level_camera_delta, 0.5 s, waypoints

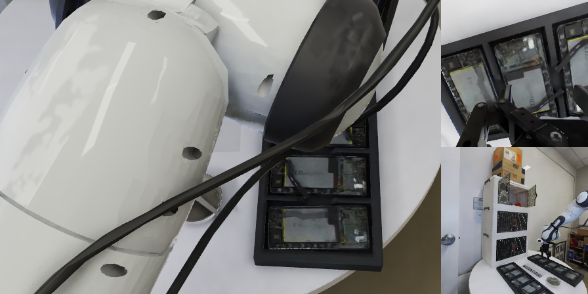R 72 811 647, 2 100 2, -36 2 -93, 82. Camera 864, -10 83 54, 99 12 0

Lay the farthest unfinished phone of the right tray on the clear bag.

R501502515498532502499
